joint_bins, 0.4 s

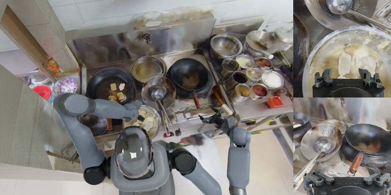R joints -128 50 110 121 50 -34 -50, 309 -465 294, 77 28 -58, 36 -93 4, 103. L joints 104 80 -70 -122 -158 16 -25, 367 -11 169, 23 -17 -96, -65 -76 -2, 67. Camera -86 -47 1329, 47 -3 -88, -10 -99 -2

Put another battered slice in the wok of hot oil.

128 128 128 128 128 128 128 255 143 121 122 129 136 127 115 168
